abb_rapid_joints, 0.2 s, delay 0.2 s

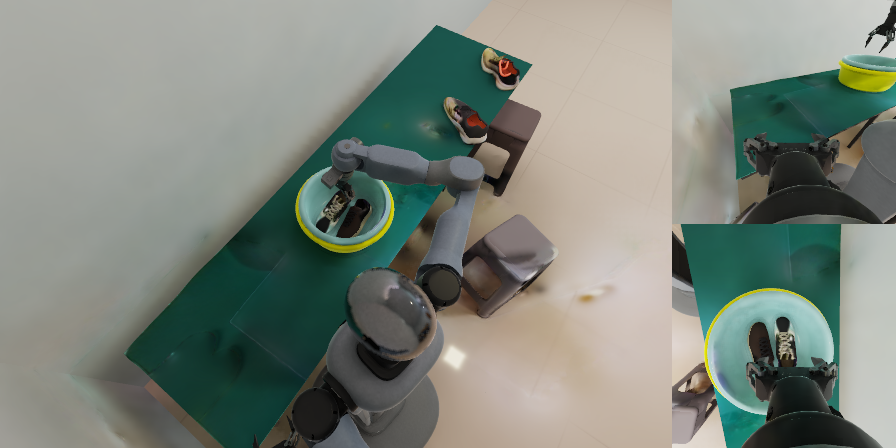R joints -141 -26 113 95 1 -25 -79, 517 -350 213, 19 -5 -98, 98 9 18, 98. L joints 158 -88 -73 -131 -32 -16 40, 93 336 125, 78 -21 -59, -26 -96 -1, 103. Camera -35 185 1388, 34 -33 -88, -69 -72 0
T_ROB_R: MoveAbsJ [-140.7,-26.2,112.6,94.8,1.0,-25.3,-79.4], vmax, fine, tool0;
T_ROB_R: g_MoveTo 97.8;
T_ROB_L: MoveAbsJ [157.8,-87.8,-72.9,-131.0,-31.7,-16.1,40.1], vmax, fine, tool0;
T_ROB_L: g_MoveTo 103.2;

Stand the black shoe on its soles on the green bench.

T_ROB_R: MoveAbsJ [-135.4,-36.6,100.9,94.9,-2.5,-28.9,-79.0], vmax, fine, tool0;
T_ROB_R: g_MoveTo 96.8;
T_ROB_L: MoveAbsJ [159.1,-86.5,-72.3,-131.1,-32.0,-16.7,38.9], vmax, fine, tool0;
